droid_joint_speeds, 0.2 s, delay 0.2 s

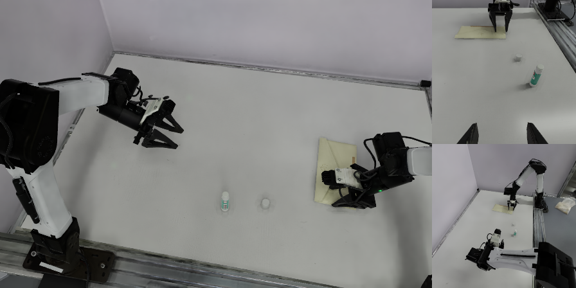R joints 14 105 50 -25 -36 -81, 283 -228 19, 0 60 -80, -99 -11 -7, 45. L joints -8 103 67 -45 64 80, 308 203 152, -7 -90 -44, -100 8 0, 47. Camera -215 9 863, 59 10 -80, 16 -99 0

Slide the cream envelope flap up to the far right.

[-0.23, 0.38, 0.59, -0.34, -0.01, -0.28, 0.50, 0.00, 0.00, 0.00, 0.00, 0.00, 0.00, 0.48]
